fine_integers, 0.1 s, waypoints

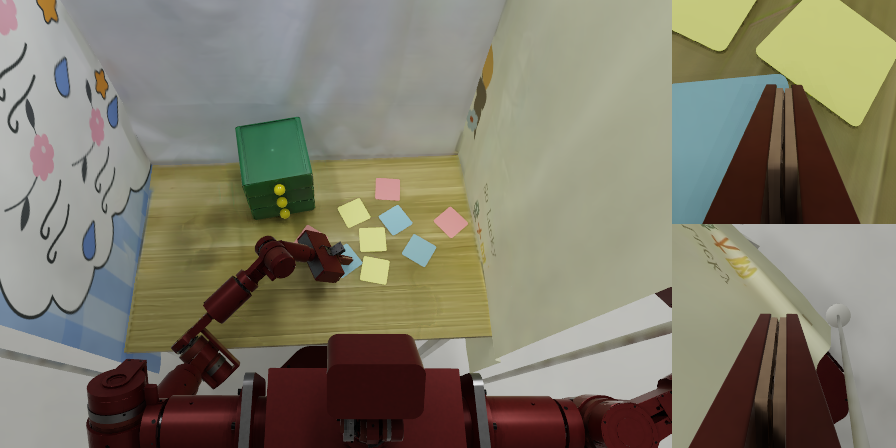R 264 -483 489, 29 1 -96, -65 -73 -21, 0. L 431 5 47, 12 -71 -69, -89 -38 24, 0. Camera -1 53 1313, 40 -1 -92, 0 -100 1
26388,-48339,48945,-27841,11028,-4001,0,43083,451,4723,21032,-12372,6727,0

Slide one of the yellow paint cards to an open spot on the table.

26400,-48346,48900,-27853,10976,-3999,0,43090,-1959,4111,20514,-12808,7493,0
